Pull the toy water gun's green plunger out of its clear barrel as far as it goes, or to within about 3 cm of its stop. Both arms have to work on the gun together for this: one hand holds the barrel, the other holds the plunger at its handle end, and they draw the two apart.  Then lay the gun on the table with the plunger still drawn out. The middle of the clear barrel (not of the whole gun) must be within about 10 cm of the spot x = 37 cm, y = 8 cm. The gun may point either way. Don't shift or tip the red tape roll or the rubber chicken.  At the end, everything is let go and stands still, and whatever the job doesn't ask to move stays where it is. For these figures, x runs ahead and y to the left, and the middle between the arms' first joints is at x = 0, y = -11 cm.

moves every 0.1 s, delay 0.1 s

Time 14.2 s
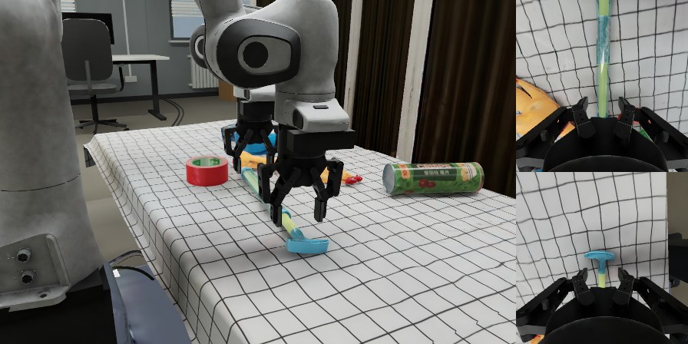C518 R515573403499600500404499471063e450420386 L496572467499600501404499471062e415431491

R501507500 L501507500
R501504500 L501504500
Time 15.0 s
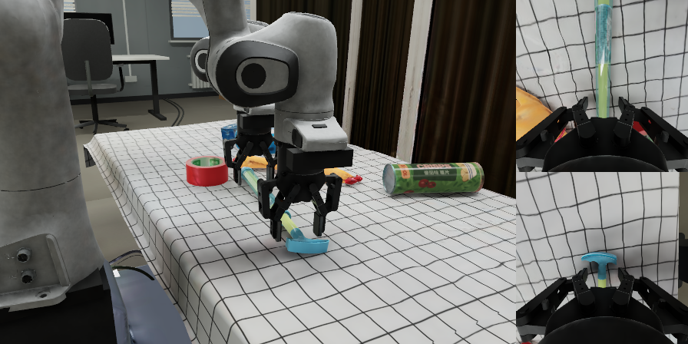C518 R516579403499600500404499471063e456422389 L496578467500600500404500472062e419434492

R501501499500501499460 L501502500500500500460
R500500499500500500460 L501501500500500500460
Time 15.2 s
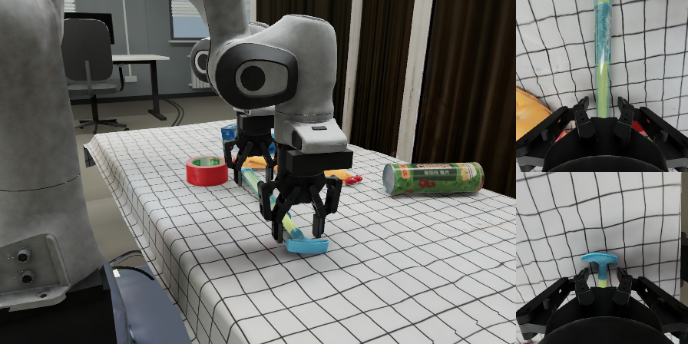C518 R516579403500600500404500472054e457422389 L496579467500600500404500472055e419434492

R499501499500499500460 L501501500500500500460
R499500499500499500461 L500501500500500500460
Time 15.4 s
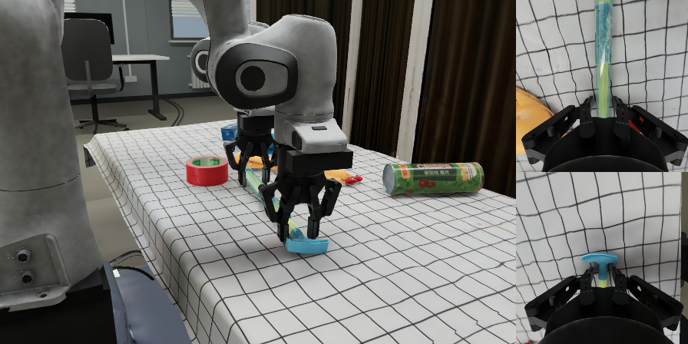C518 R516579403499600500404499472035e457422389 L497579467500600501404500472037e419434492

R500500499500500500470 L500501499500500500468
R500500499500500500480 L500501499500500500474
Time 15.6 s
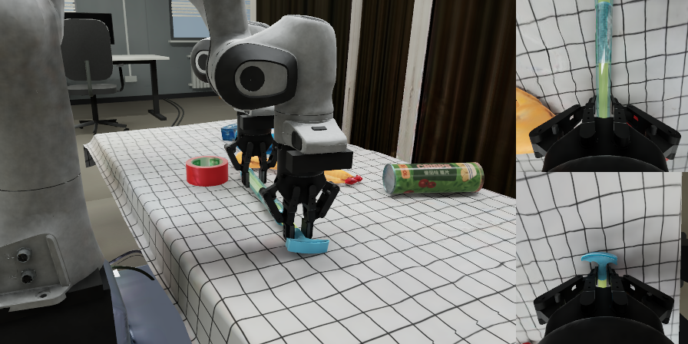C518 R516579403500600500404500472018e457422389 L497579467500600501404500472027e419434492

R500500499500500500485 L500501500500500500473
R500500500500500500485 L500501500500500500473
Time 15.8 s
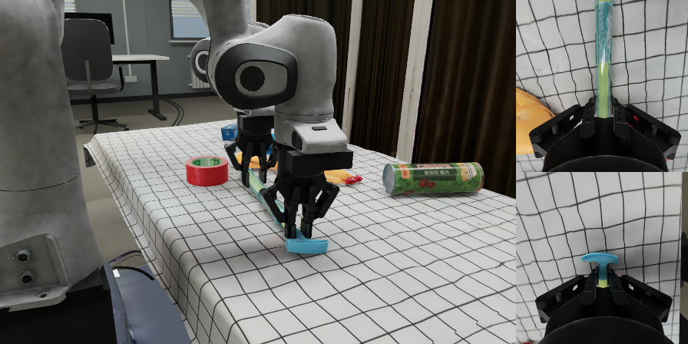C518 R516579403500600500404500472016e456422389 L497579467500600501404500472027e419434492

R500500500500500500485
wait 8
R500492500 L500492500
R500483500 L500483500
R499469500 L499469501
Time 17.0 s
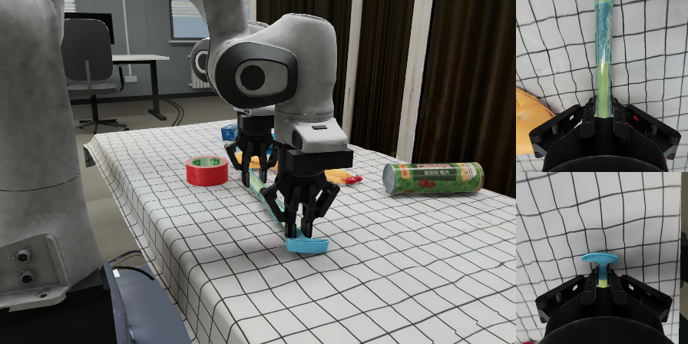C518 R516578403500600500404500472016e455422388 L497578467500600501404500472027e418433491

R498463502 L498462503
R500464509500497500490 L491463517499497500475
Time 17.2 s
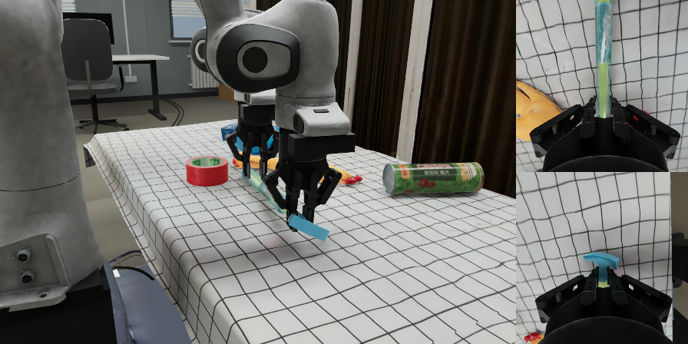C518 R516571403500600500404500472015e448419386 L497571467500600501404500472021e414430491

R503469515500495500490 L485467530499496501484
R504482519500495501490 L480480536499496501493
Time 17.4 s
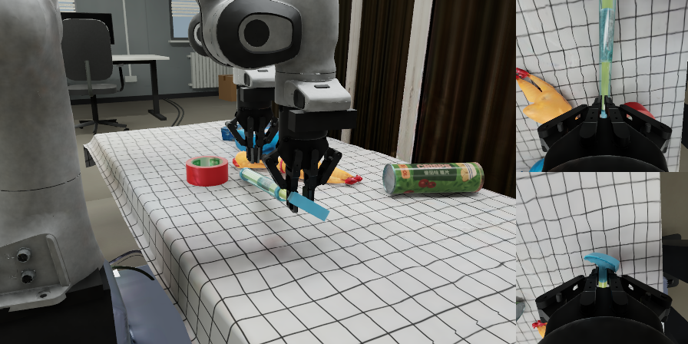C518 R516564404500600500405500469015e441417383 L496564471500600501405500469004e408427492

R500500500500500500490 L500500500500500500500
R500500500500500500490 L500500500500500500500
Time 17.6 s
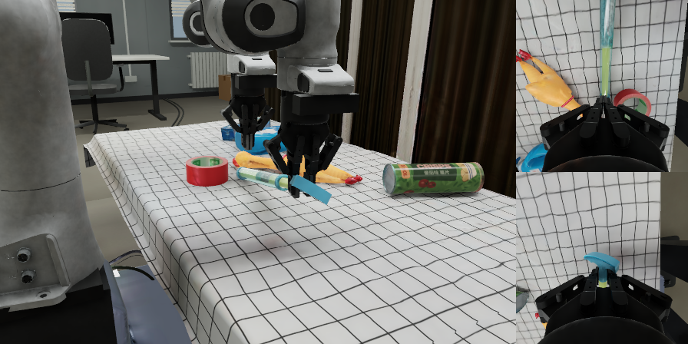C518 R517560407500600500406500467015e438416382 L493560479500600501406500467002e404424492

L501498500
R502493507 L495490517
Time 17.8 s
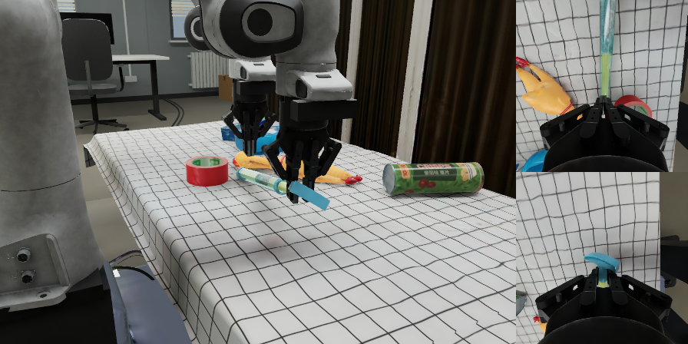C518 R516561406500600500406500467015e439416382 L494562476499600501406500466002e405425492

R501498503 L498495504
L498502491
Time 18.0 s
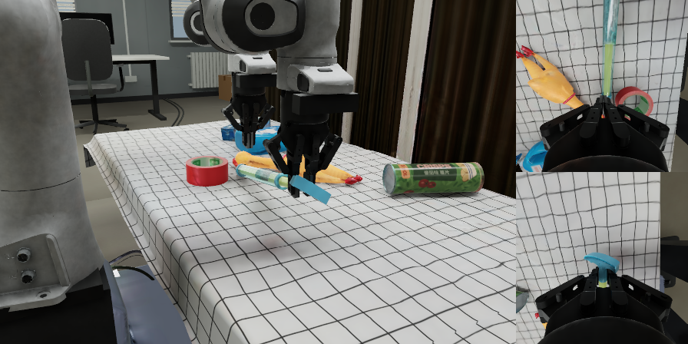C518 R517560407500600500406500466015e438416382 L493560480500600502406500466002e403424493

L500500497
R501499501 L500498502
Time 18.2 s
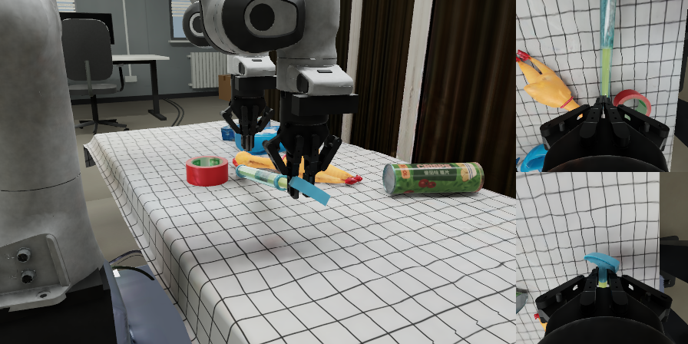C518 R516560407500600500406500467015e438416382 L493561478499600501406500466002e404424492

hold
L499499497
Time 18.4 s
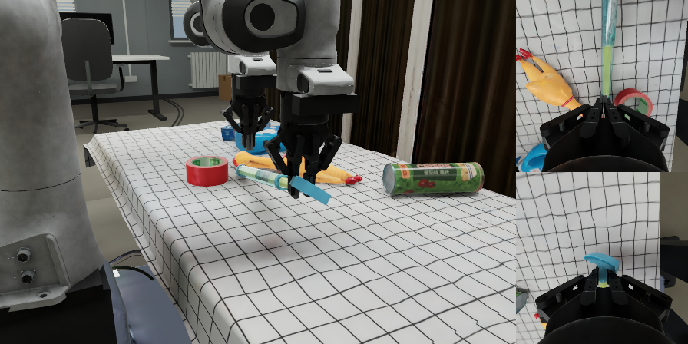C518 R517560407500600500406500466015e438416382 L493560479500600501406500466002e403424493

hold
hold
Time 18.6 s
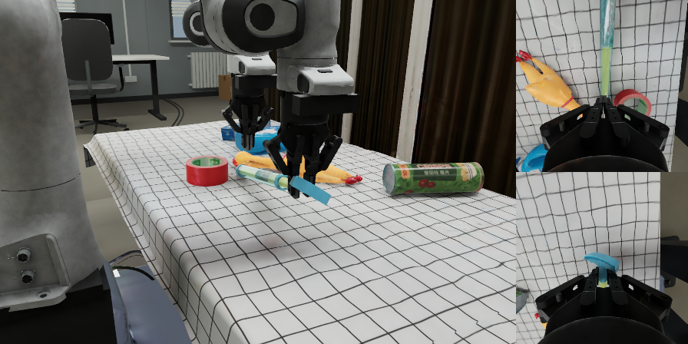C518 R517560407500600500406500466015e438416382 L493560478500600501406500466002e403424492

hold
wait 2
R500507499 L500502495500500500540
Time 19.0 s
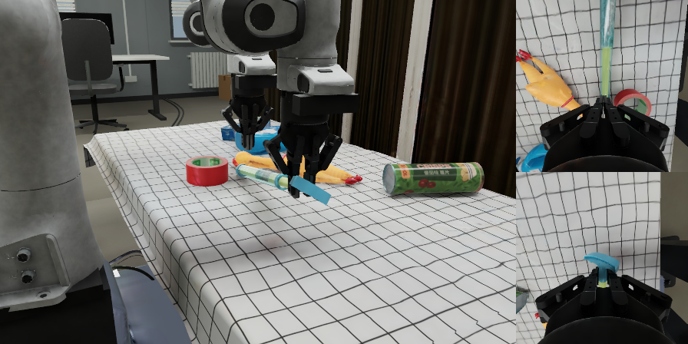C518 R517560407500600500406500466015e438416382 L493560478499600501406500466002e403424492

R501515498 L501504491500501500540
R502523497 L501507485500501500540
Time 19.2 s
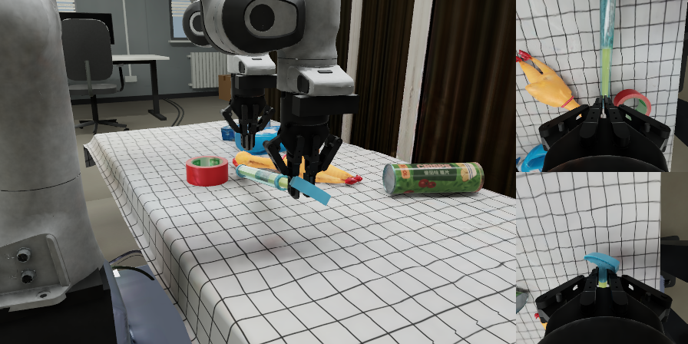C518 R517561407500600500406500466015e439417383 L493560478499600501406500467009e404424492

R502524497 L503508485500501499540
R501518498 L503507490500501499540
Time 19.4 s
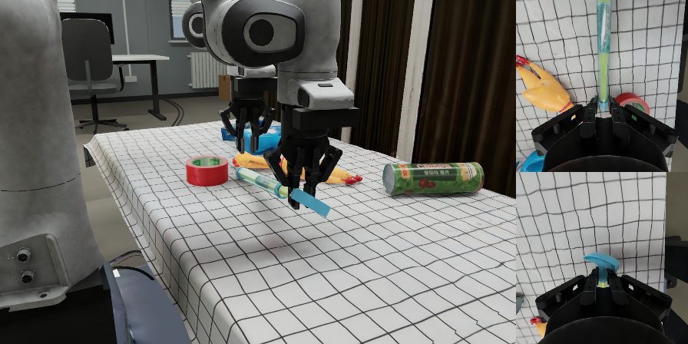C518 R517566406500600500406500467015e444418384 L493562474499600501405500468026e405424492

R501514499500501500490 L502505493500500500532
R501512499 L502504494500500500524
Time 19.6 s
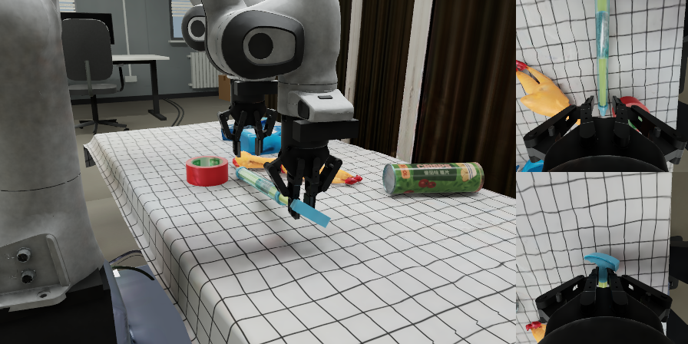C518 R517569406500600500406500467015e447419386 L493563472500600500405500468043e406425491

R501512499 L502504492500500500516
R501510500 L501504494500500500507
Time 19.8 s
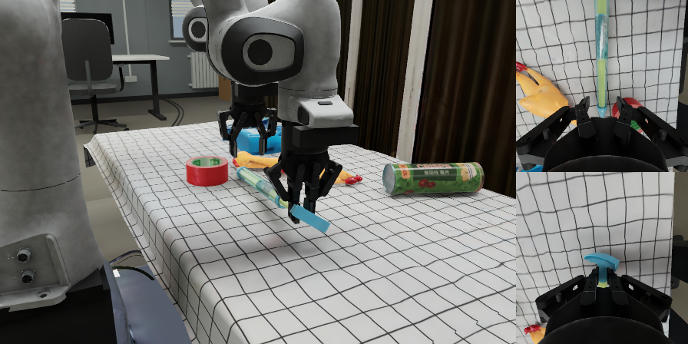C518 R517572405500600500405500467015e449419387 L493563471500600500405500468059e406425491

R501508500 L501504496
R501507500 L502503496
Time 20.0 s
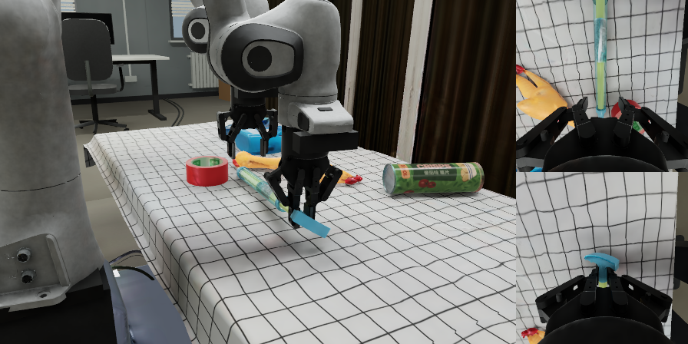C518 R517573405500600500405500467015e451420388 L493564470499600500405499468062e407426491

R501509499 L502503495
R500507499 L502502496
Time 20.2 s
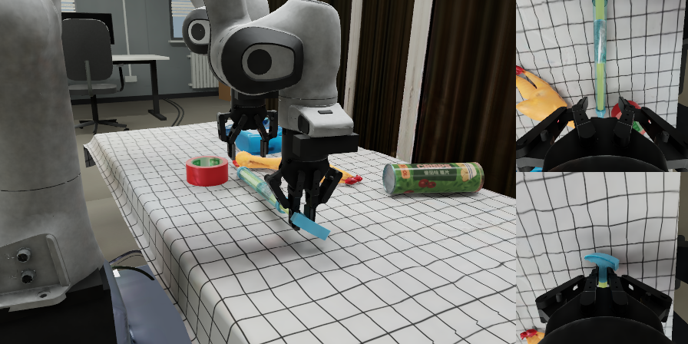C518 R517574405500600500405500467015e452421388 L493564469499600500405499468062e407426491

R500505499 L501502498
R500504499 L502502498500501499500
